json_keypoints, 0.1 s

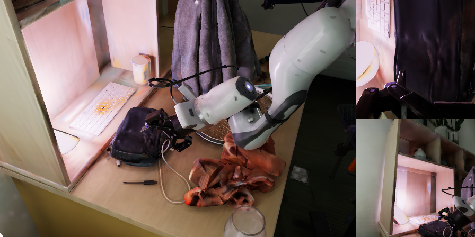R 776 1 59, 74 -9 -67, -67 7 -74, 86. Camera 648 722 761, 5 -76 -65, -100 -7 0
{"arm": {"points": [687.4, 11.7, 139.2, 811.4, -2.5, 98.4, 740.5, 5.0, 19.3]}}

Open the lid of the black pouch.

{"arm": {"points": [691.2, 6.3, 129.5, 814.7, -9.5, 88.1, 743.7, -0.7, 9.4]}}
